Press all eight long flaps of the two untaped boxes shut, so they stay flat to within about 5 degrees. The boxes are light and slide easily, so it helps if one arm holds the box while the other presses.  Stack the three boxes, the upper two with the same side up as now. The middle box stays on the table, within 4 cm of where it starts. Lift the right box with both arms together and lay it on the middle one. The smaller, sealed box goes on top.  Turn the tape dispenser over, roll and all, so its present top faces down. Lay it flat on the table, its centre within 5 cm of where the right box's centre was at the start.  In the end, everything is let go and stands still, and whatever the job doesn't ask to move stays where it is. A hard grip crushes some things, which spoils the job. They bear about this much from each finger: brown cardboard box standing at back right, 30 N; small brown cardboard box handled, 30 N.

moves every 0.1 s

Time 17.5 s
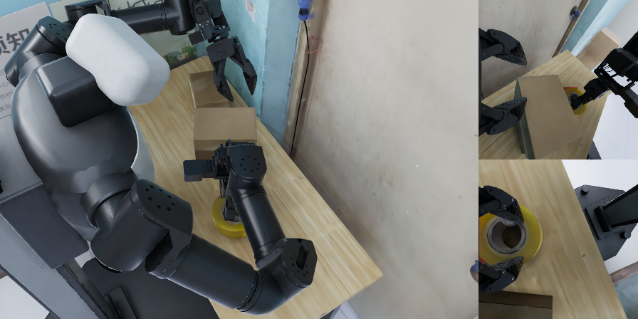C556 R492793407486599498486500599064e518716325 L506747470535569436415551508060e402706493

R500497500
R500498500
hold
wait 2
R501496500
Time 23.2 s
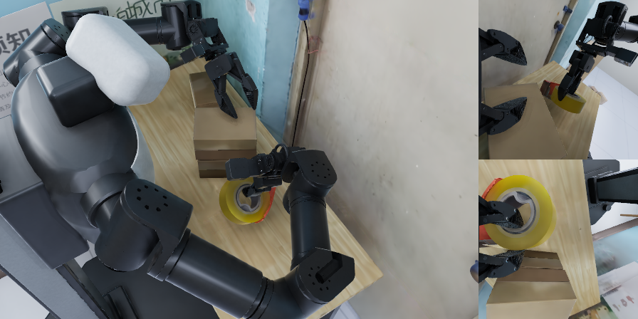C556 R505772417460586532486460591037e527700314 L508746454543558431424565507060e398710490

R526471502514514525490 L501499475497501494500
R527472502513514525490e492510489 L502498475497501493500
R526471502513514525490e491515494 L501498475497502494500
R525470503514515526490 L502498475497502494500e499514490
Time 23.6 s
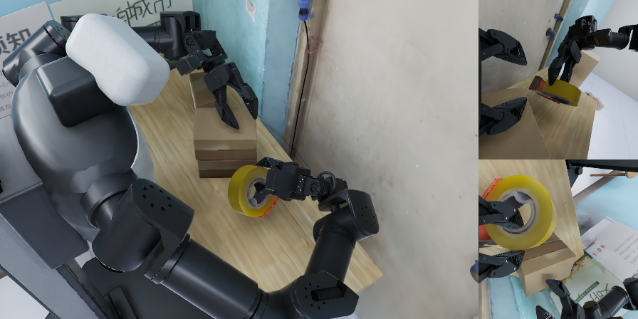C556 R515759417440555558525443579037e523703309 L509745443547551428431572505060e396713488

R524470503514514526490 L502498475497502494500e499514489
R524471503514514526490 L502497474496502494500
R524471502514514526490 L502497475496502493500
R523472501513513526490 L502498475497501493500
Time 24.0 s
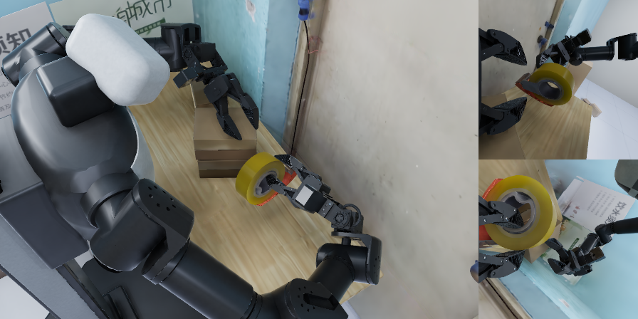C556 R524747417439517578560446559037e519710310 L510744434550543425438578503060e396718484

R523471502514513526490 L501499475497501494500
R522471502514513524490 L501497476497502494500
R521472501513512523490 L501498477497502494500
R515479500510508517490 L501498483497501496500
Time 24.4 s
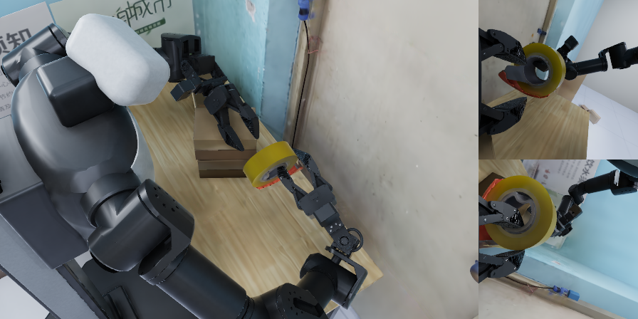C556 R533737418453485587584463538037e514717311 L511744426552536423444583501060e396721481

R509485501507505511490e489511499 L500499488498501498500
R504490501504503505490e493507499 L500499494
R504491501503502501490 L500499496
R503494501 L499500497
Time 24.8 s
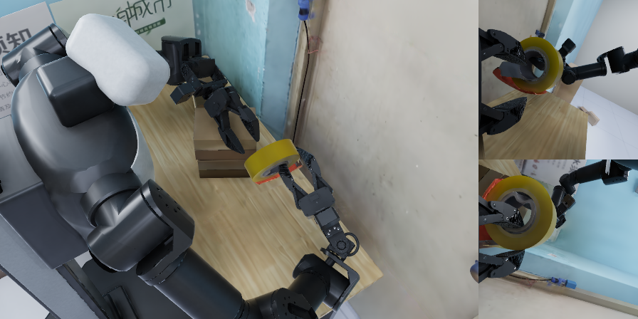C556 R534736418458479588588467534037e512719310 L511743424552534422445584500060e396722480

R503494501 L499500497
R502493501 L499500498
R502493501
R502495500
R502497500
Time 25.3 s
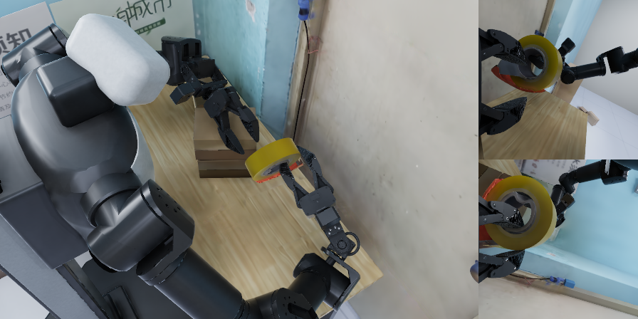C556 R534735418458478588588467534037e512719310 L511743423552534422445584500060e396722480

R501498500
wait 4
L503503497502498498500
L505506494503497497500
L509508486504496496500
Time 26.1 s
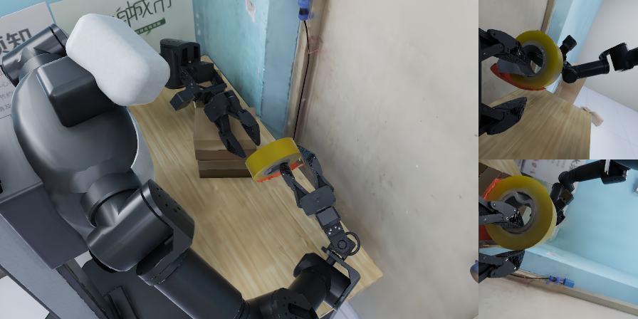C556 R534734418458477588588467534037e512719310 L512745422554535424447585501060e395723479

L514511483506494494500
L513508480503497496500
L512506482
L510504489
